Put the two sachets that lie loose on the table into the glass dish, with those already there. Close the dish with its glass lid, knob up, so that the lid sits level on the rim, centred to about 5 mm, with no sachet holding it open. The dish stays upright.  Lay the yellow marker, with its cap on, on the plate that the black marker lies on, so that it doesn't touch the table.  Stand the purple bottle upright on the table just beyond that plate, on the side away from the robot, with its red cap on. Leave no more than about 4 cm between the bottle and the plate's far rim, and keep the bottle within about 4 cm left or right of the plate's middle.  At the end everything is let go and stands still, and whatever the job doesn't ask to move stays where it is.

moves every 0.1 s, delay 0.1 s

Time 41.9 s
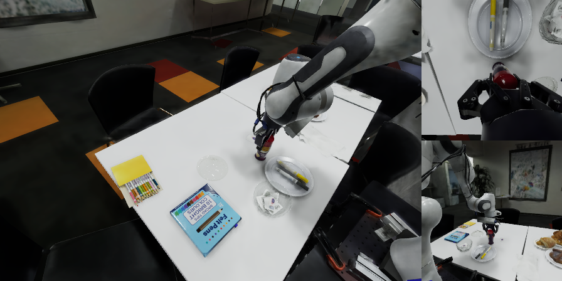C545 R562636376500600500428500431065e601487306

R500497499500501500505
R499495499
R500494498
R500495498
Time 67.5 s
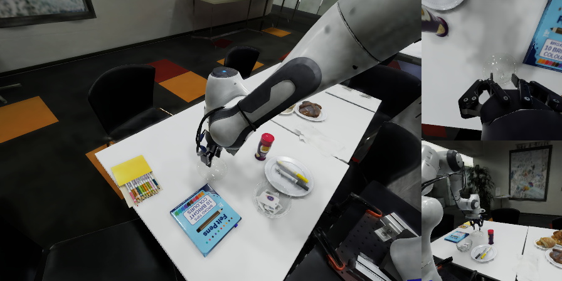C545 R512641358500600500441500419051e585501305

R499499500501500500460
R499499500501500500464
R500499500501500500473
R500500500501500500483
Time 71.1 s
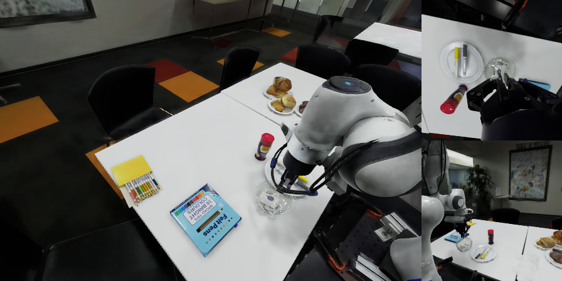C545 R562625321501600500440501420014e623471285

R492502504
R492502504
R492501504
R492500504
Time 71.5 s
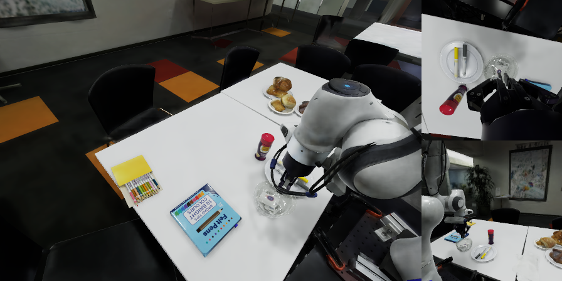C545 R563626321501600501441501420014e622471285

R491499503
R491498503
R492498503
R493499503
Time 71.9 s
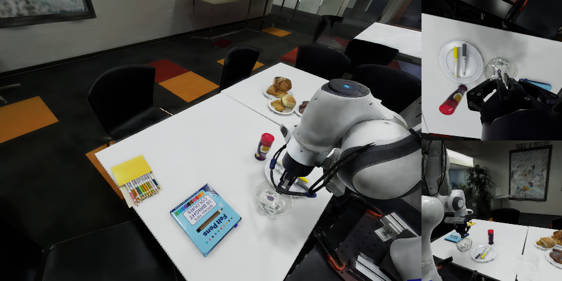C545 R562626321500600501440501420014e622471285

R495500502
R498500501
hold
hold
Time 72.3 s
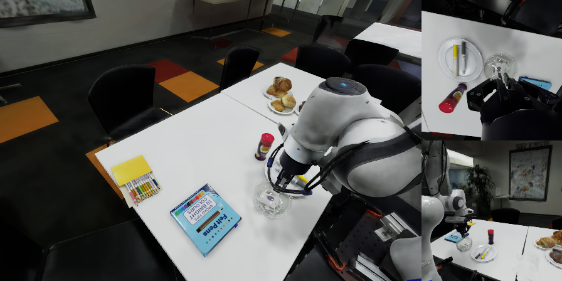C545 R560626322499600501440500420014e621471285

hold
hold
R501503499
R501506499
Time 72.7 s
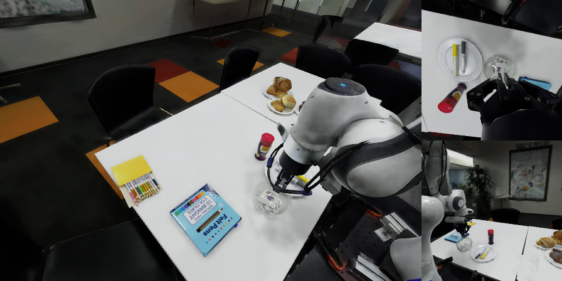C545 R560626322500600501441500420014e621471285

R501508500
R501509501
R500507502
R499505502
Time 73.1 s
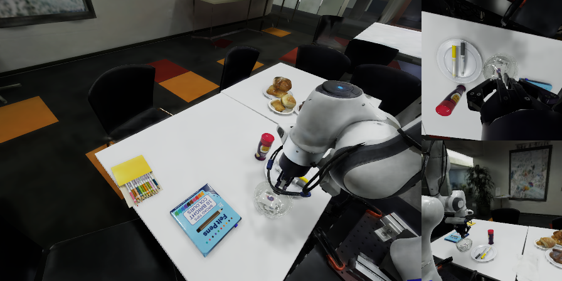C545 R561628321501600500441500420014e619472286

R499504501
R500503501
R500503501
R501503501
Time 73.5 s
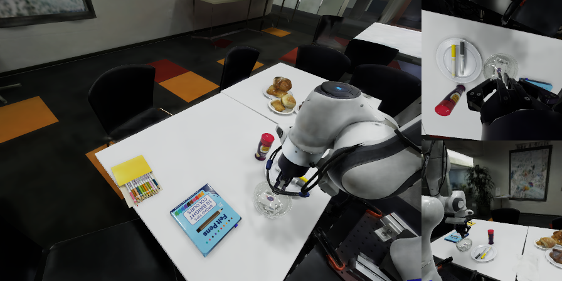C545 R560628322500600500441500419014e619472286

R502503501
R502503500
R502503500
R502503500500500500540
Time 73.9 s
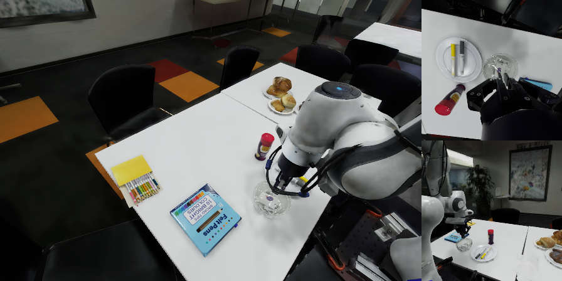C545 R560628322500600500441500419014e618472286

R502503500500500500540
R503503500500500500540
R502501499500500499540
R502499500500500500540
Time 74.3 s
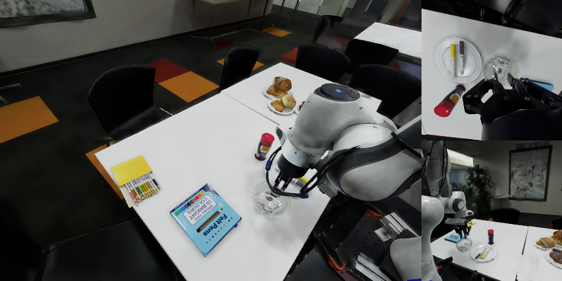C545 R560630322500600501441500420039e618473286

R500497500500500500540
R500496501500500500535
R500496500500500500526
R500496500500500500517
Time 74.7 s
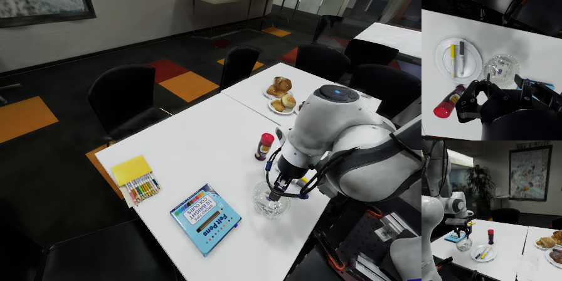C545 R561630322500600500441501420081e617473287

R500496500500500500507
R500496500
R501497500
R502498500
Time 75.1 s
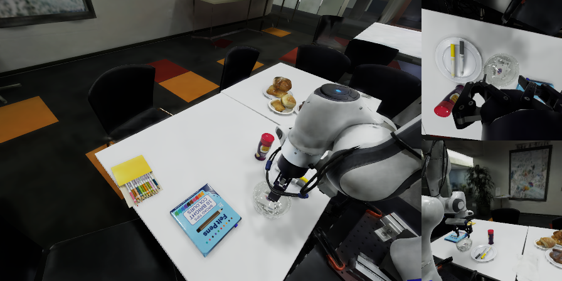C545 R560629322500600501441500420088e618473286

R502499499
R503500499
R502500499
hold
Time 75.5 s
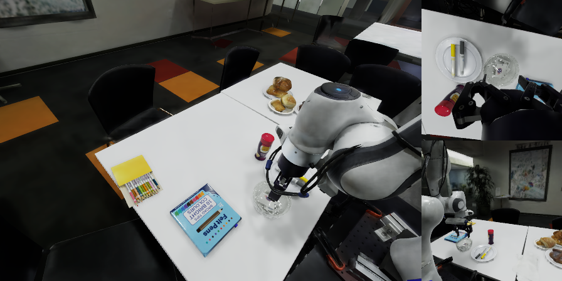C545 R560629322500600500441500419088e618472286

hold
hold
R501490500
R500480500
R500463500
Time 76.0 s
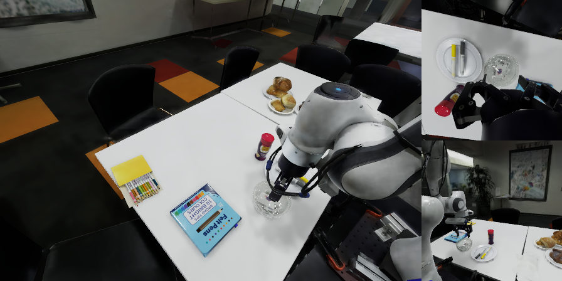C545 R561628322501600500441501419088e620472286

R500448500
R500440500
R499437500
R499446500
